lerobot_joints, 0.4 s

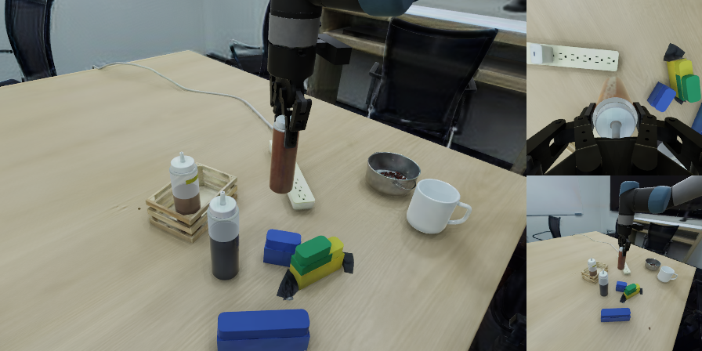R joints -166 -65 90 -115 -90 123, 587 279 195, 0 0 -100, -94 34 0, 45. Camera 194 640 473, 64 -51 -58, -60 -80 4
{"j1.pos": -166.5, "j2.pos": -64.6, "j3.pos": 89.8, "j4.pos": -114.9, "j5.pos": -90.0, "j6.pos": 123.4, "grip.pos": 54}

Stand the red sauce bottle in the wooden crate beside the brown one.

{"j1.pos": -166.5, "j2.pos": -64.9, "j3.pos": 89.8, "j4.pos": -115.0, "j5.pos": -90.0, "j6.pos": 123.4, "grip.pos": 6}
